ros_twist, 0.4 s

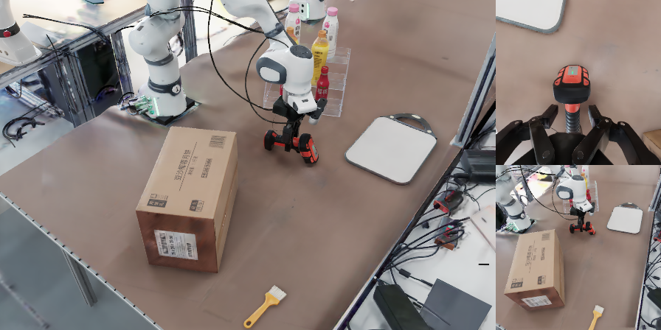R 532 71 56, 0 -1 -100, 24 -97 1, 63. Camera 1160 -1024 1127, -44 58 -68, 80 60 0

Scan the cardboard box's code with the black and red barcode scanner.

twist: {linear: {x: 0.000, y: 0.000, z: -0.011}, angular: {x: 0.00, y: 0.00, z: 0.00}}
gripper: {position: 0.063}
